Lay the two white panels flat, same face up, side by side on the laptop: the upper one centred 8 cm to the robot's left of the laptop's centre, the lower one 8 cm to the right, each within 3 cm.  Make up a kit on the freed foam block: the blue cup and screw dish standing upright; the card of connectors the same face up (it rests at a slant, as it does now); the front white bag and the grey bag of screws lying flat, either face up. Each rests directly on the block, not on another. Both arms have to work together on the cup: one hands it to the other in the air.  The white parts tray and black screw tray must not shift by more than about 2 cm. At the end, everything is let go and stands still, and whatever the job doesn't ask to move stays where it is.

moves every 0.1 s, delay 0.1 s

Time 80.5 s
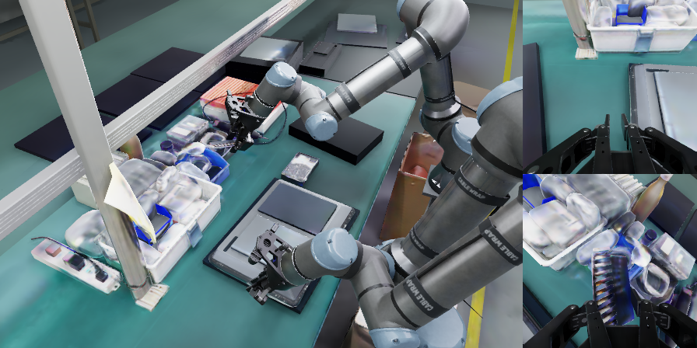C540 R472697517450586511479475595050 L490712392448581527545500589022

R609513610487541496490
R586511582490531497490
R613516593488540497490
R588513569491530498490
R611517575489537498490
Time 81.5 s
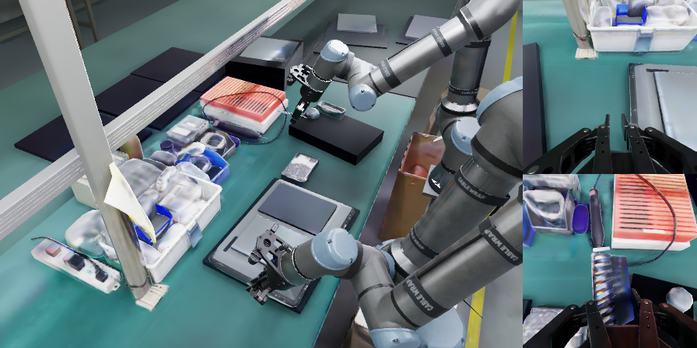C540 R529704566467592522547496588050 L490712392448581527545500589022

R563513524495520499490
R538508513497512499490
R521505507498506499490
R510503503499503500490
R505502502
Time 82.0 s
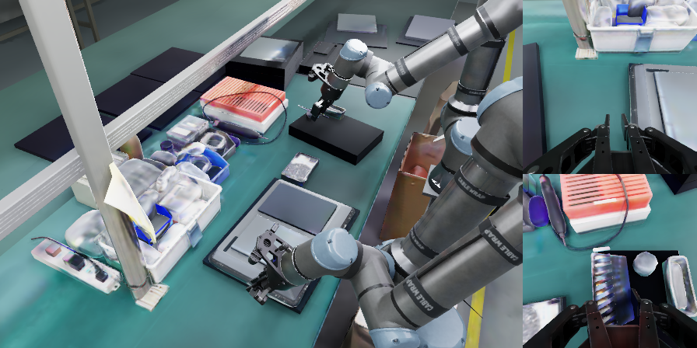C540 R547708573472593523564500577050 L490712392448581527545500589022

R503501501
hold
hold
hold
hold
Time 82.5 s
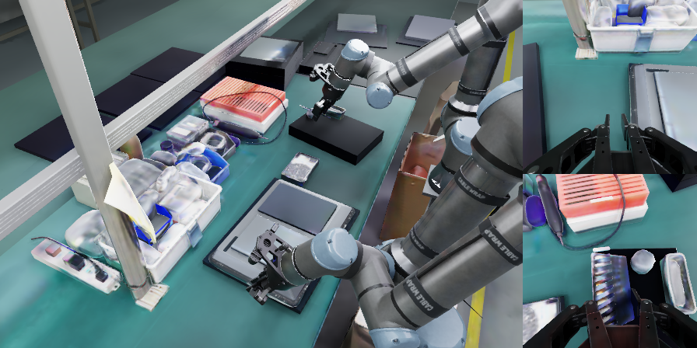C540 R549708574473593523565500576050 L490712392448581527545500589022

hold
R499504499
R500507499500501500490
R500513499
R500517499500502499490
R500520499500503499490
R500522498500503499490
R500523498500504500490
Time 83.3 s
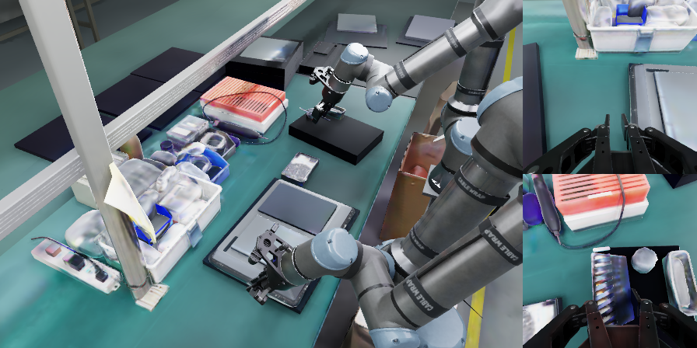C540 R549711574473593523566500575050 L490712392448581527545500589022

R500523498500504500490
R501522498500503500490
R501520499
R501516499
R500513499
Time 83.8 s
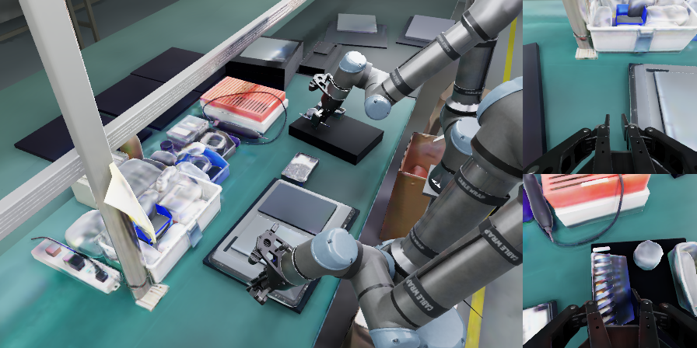C540 R549718573474593524568500573050 L490712392448581527545500589022

R500509499
R500506499
R500503499500501500514
R500501500500500500514
R500498500500500500514
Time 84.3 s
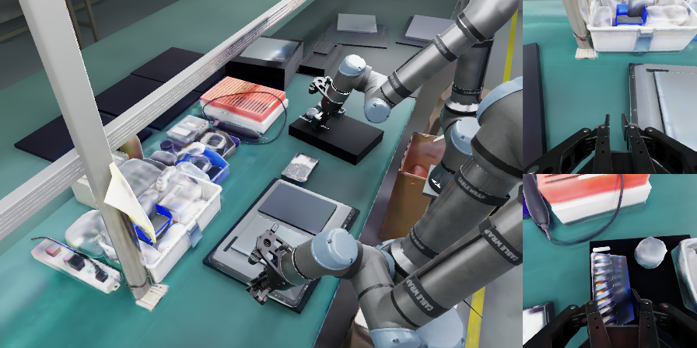C540 R549720573474593525569500573050 L490712392448581527545500589022

R500496500500500500514
R500486500500500500514 L499492508
R500476499 L499484517
R503461496500500500493 L498475525
R507451493500500500493 L498470531
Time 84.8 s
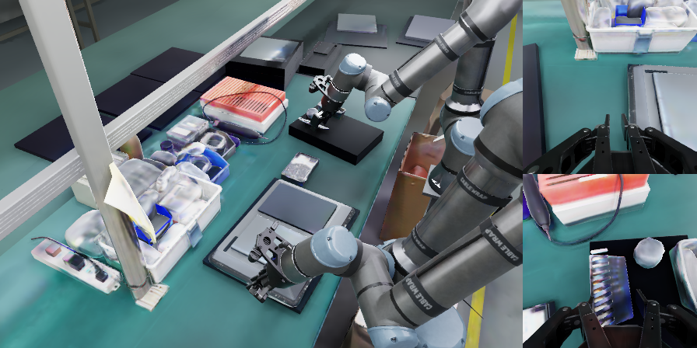C540 R549718573474593525569500572064 L490711394448581527545500589022

R510453491500500500479 L498472528
R511460490500500500479 L499477524
R511468491500500500484 L499482519
R510475492500500500486 L499486515
R509480493500500500495 L499488512
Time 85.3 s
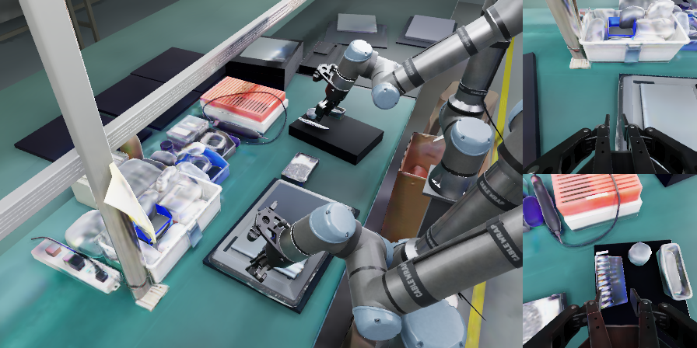C540 R552706570474593525569500572046 L489704401448581527545500589022

R508483493 L499490510
R507485494 L499491508
R506487494 L499492507
R505489495 L500494506
R509484492500500500492 L499487513
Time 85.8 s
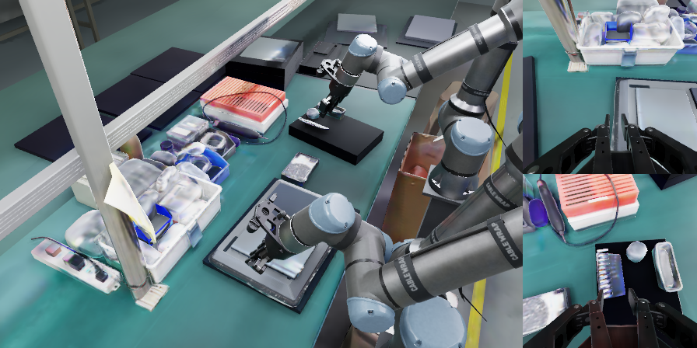C540 R554701569474593525569500572044 L489701404448581527545500589022

R513478490500500500492 L499481520
R511480491500500500492 L499482518
R509484493 L499486514
R506490496 L499491509
R503494498 L500495505
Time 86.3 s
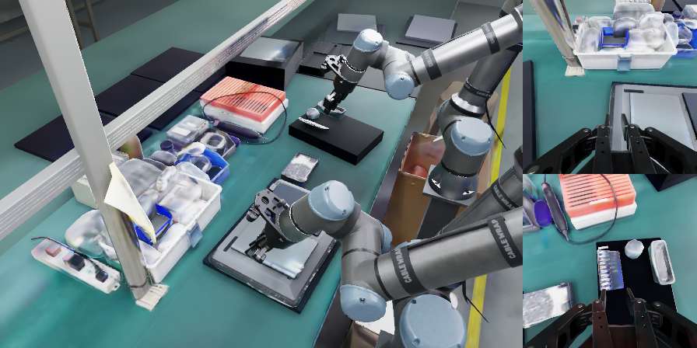C540 R557697566474593525569500572036 L489697408448581527545500589022

R502497499 L500497503
R501498499
hold
hold
hold
